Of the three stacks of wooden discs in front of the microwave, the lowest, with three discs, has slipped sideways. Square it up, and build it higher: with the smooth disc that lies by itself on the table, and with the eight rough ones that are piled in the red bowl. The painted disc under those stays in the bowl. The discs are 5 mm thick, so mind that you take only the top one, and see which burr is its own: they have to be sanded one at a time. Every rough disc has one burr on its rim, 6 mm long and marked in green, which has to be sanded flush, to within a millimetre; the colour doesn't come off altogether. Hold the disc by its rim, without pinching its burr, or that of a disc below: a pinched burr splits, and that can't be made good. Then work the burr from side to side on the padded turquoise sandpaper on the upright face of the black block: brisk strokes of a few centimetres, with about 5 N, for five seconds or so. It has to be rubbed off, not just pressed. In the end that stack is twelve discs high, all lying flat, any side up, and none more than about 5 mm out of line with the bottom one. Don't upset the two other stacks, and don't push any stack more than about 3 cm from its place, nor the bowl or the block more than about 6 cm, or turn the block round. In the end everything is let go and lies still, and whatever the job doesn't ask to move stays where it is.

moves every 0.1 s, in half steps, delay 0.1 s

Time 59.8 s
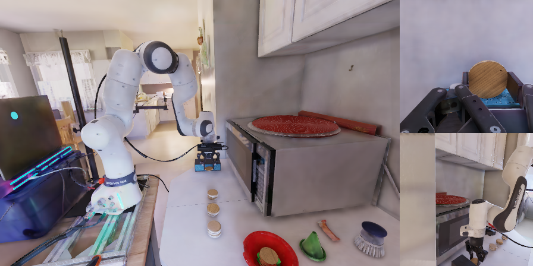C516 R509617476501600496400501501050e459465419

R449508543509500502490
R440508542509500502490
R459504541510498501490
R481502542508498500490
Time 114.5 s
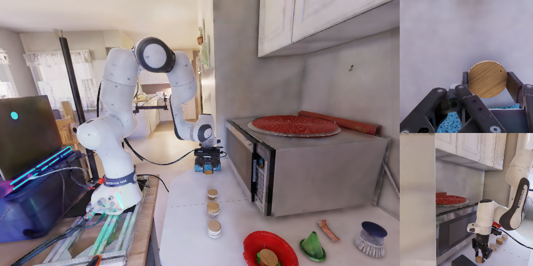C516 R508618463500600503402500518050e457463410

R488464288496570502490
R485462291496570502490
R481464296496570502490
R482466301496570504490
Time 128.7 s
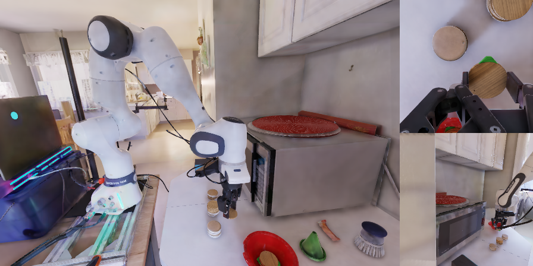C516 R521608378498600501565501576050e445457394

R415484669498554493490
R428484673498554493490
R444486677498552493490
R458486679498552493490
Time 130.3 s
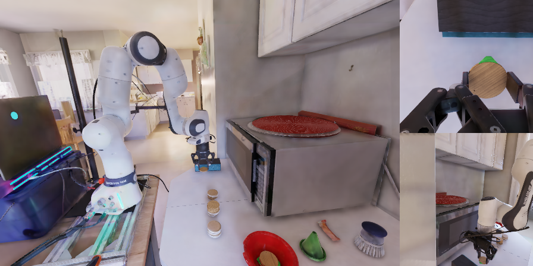C516 R501614469500600498600500500050e449459420

R520520526
R518512525
R517508523
R515508522
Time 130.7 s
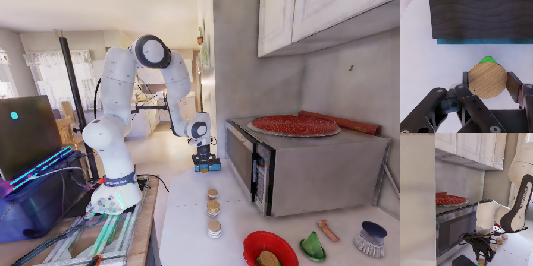C516 R501617470499600498600501499050e453461421

R514510518
R510510512
R505508507
R503504503
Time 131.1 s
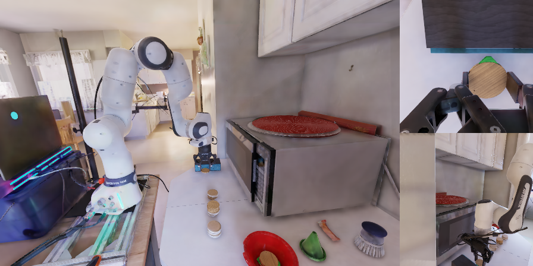C516 R503618472500600500600500500050e454462421

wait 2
R499496499
R499496499
R499496499
R499496499
R499496499
R499496499
R499496499
R499496499
R500496497
R500496497
R498496496
R497496497
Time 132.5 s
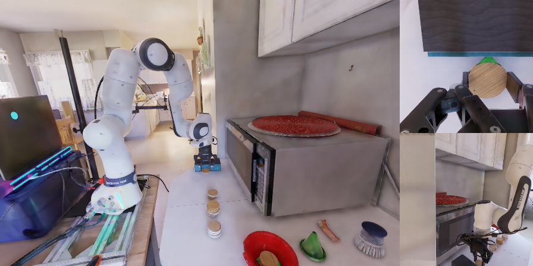C516 R504618473500600500600500500050e455463421

R497498497
R496500496
R497500497
hold
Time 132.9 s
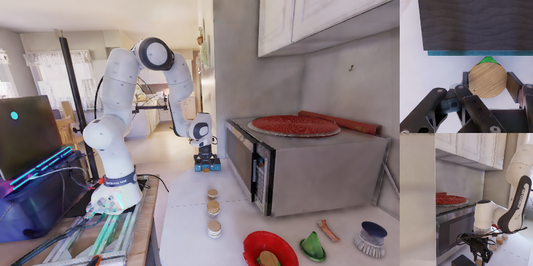C516 R504618473500600500600500500050e455462421

R475500507
R450502519
R484502523
R527500524
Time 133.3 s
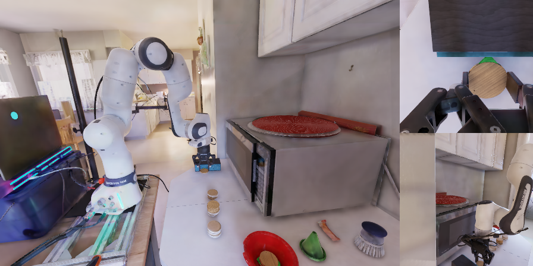C516 R500618473499600500600501499050e454462422

R574498519
R580500516
R533504520e516514512
R478512524e502504518
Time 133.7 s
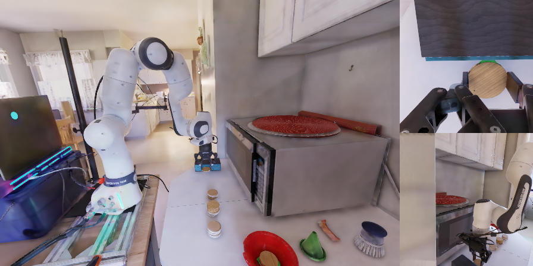C516 R505616474501600499600499498050e454462423

R435516524
R430514526
R478508524
R531502526
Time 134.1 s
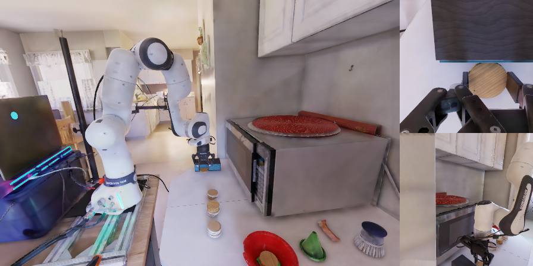C516 R500618475500600498600500500050e453462424

R572500525
R579500526
R534506528
R480512531
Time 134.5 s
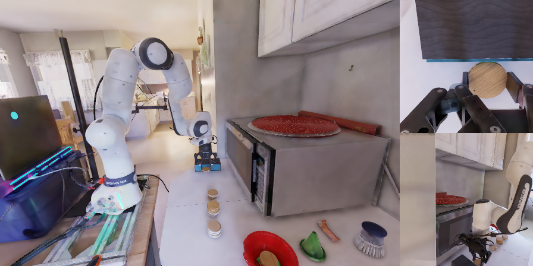C516 R505617475501600498600498499050e453462424

R438514530504498504490e485496522
R431514531504500504490e481494523
R474508531
R527502530
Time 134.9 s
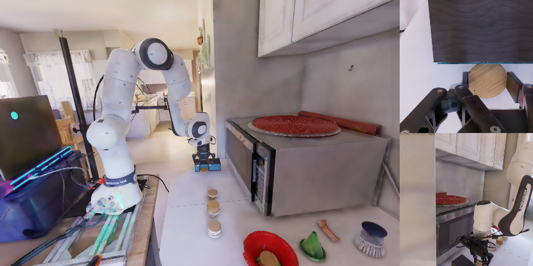C516 R501618475500600497600500500050e453462425

R569500528506500500490
R576500529506500500490
R534504531507498501490
R482510532506498503490
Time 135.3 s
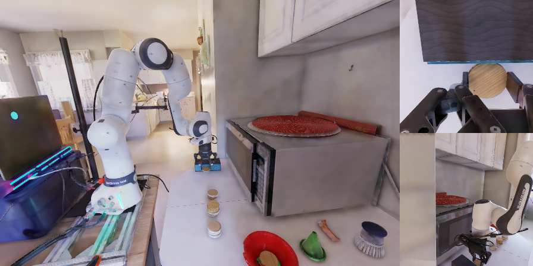C516 R505617475501600497600498499050e453462426

R441512535506498503490
R434512537506498503490
R473508535506498503490
R524502533
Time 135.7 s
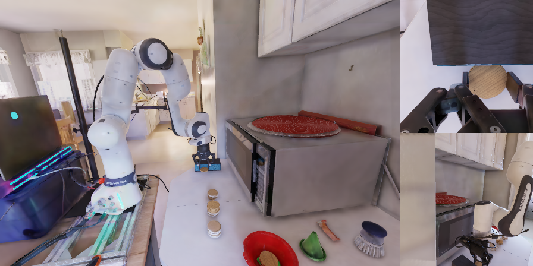C516 R501618476501600497600499499050e452462426

R566502531
R574502532507500501490
R537504534507500501490e520516513
R487508535506500503490e504508517
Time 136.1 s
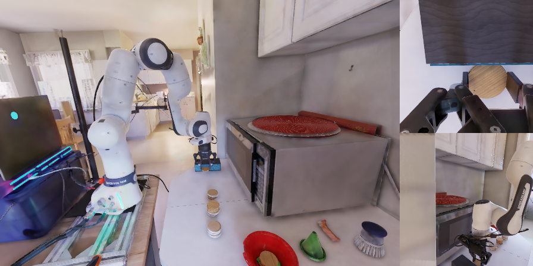C516 R504617476501600497600499499050e453462426

R444510538506498503490
R438510538506496503490
R477508536506498503490
R524504536
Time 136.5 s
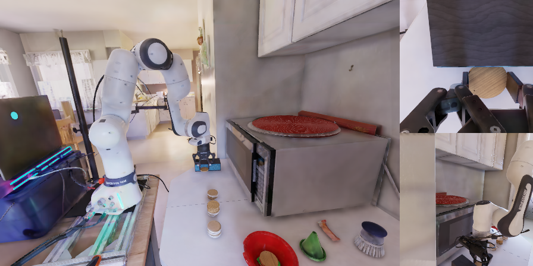C516 R501618476500600497600500499050e452462427

R564502537507500501490
R574502538506500500490
R536504541507500501490
R488508540507498501490
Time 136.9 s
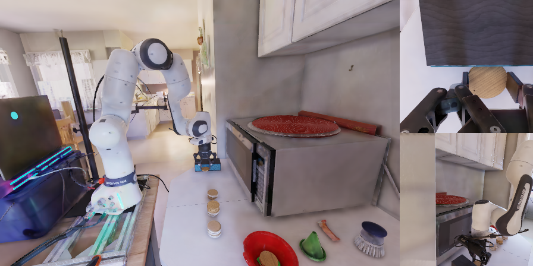C516 R504617476501600497600499499050e452462427

R448510539507498501490
R439510539507498501490
R475508536506498503490
R521504536507498501490
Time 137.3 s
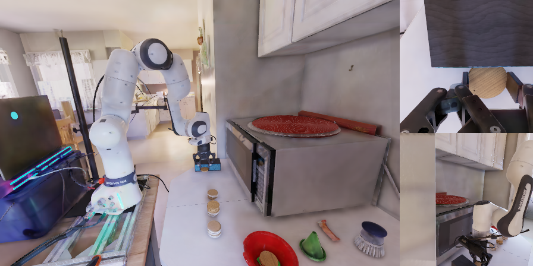C516 R501618477501600497600499499050e452462428

R562502536507498501490
R571502535507498501490
R536502538507498501490e520516513
R496506540507498501490e506508517
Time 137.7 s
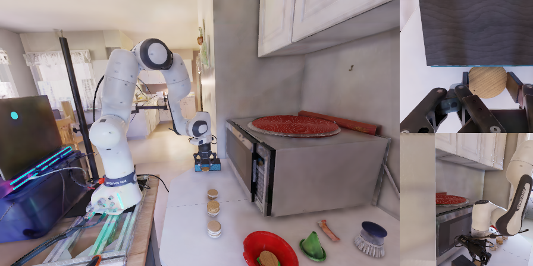C516 R504617476501600497600499499050e452462427

R465508538506498503490
R451508539506498503490
R441508538507498501490
R461506537507500501490
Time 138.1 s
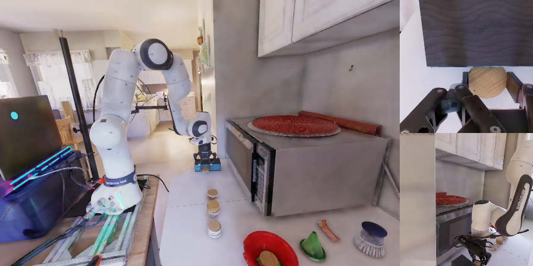C516 R502618477500600497600500499050e452462428

R482504538507500501490
R499502537507500501490
R507502536507500501490
R513502536507500501490
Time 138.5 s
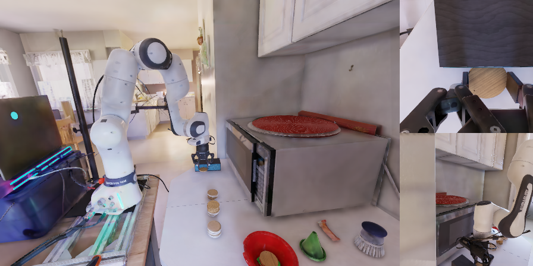C516 R500618477500600497600500499050e451462428

R520502537506498500490
R526502537506498500490
R527502538506498500490
R527502538506498500490
R527502538506498500490
R526502540506498500490
R526502540506498500490
R500500500500500500490
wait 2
R499500507
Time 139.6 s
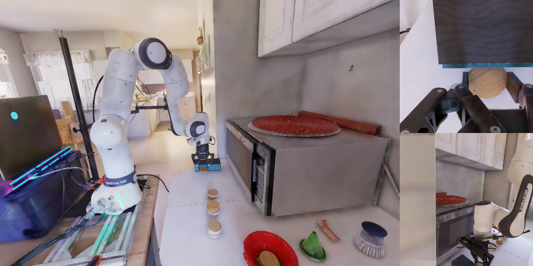C516 R500618476500600497600500498050e451461428

R500500506
R500500506
R500500506
R500500506
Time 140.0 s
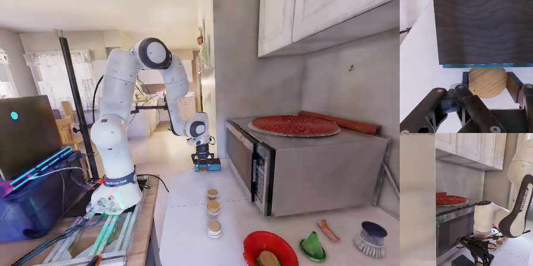C516 R500618476500600496600500499050e451461428

R500500506
R500500506
R502500504
R502500504
